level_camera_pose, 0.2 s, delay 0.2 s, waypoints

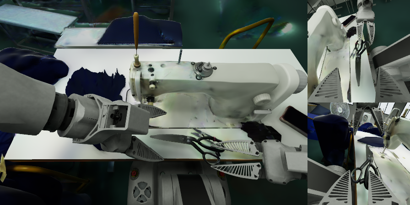R 187 466 93, -84 51 18, 9 -21 97, 49. L 19 392 133, 64 76 12, -9 23 -97, 109. Camera 531, 0 86 51, 100 0 0
R547616273416551518509479597049 L505598283564576512491523403109

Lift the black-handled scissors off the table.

R548616274416551516504477597007 L505598283564576512492522403110
